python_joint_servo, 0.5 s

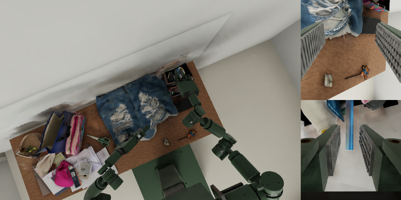R joints 137 -96 57 75 -11 -78 53, 693 -311 158, 76 -8 -64, 25 95 18, 22. L joints -120 -90 139 -116 -32 85 -74, 457 20 204, 26 -68 -69, -1 -71 70, 55. Camera 484 -30 1458, 9 -4 -100, -40 -92 0
right.servo_j([2.384, -1.682, 0.999, 1.306, -0.192, -1.368, 0.919])
right.gripper.move(0.022)
left.servo_j([-2.086, -1.573, 2.434, -2.028, -0.556, 1.492, -1.283])
left.gripper.move(0.055)

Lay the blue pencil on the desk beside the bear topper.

right.servo_j([2.390, -1.681, 1.002, 1.303, -0.183, -1.372, 0.916])
right.gripper.move(0.005)
left.gripper.move(0.058)
